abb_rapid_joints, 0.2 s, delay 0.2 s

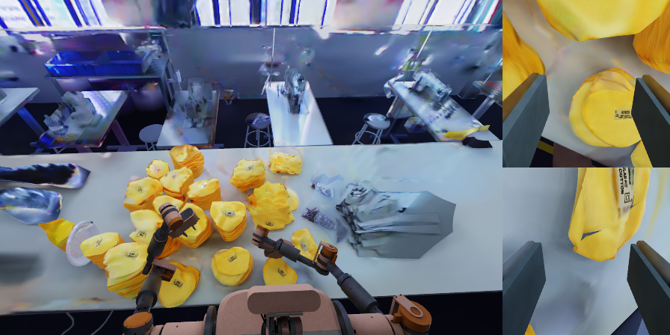R joints 152 -108 -163 -42 21 123 38, 425 -182 59, 6 -73 -68, 16 -66 73, 42. L joints -130 -77 115 -124 -44 138 -89, 449 351 321, 16 -9 -98, 58 -80 17, 42. Camera -68 76 1349, 67 -3 -74, -4 -100 0
T_ROB_R: MoveAbsJ [151.7,-108.2,-163.0,-42.0,21.4,122.5,38.3], vmax, fine, tool0;
T_ROB_R: g_MoveTo 41.6;
T_ROB_L: MoveAbsJ [-130.4,-76.8,114.8,-123.8,-44.2,137.7,-88.9], vmax, fine, tool0;
T_ROB_L: g_MoveTo 41.6;

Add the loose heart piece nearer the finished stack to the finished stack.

T_ROB_R: MoveAbsJ [151.9,-108.2,-163.6,-42.5,21.9,122.8,38.6], vmax, fine, tool0;
T_ROB_R: g_MoveTo 41.7;
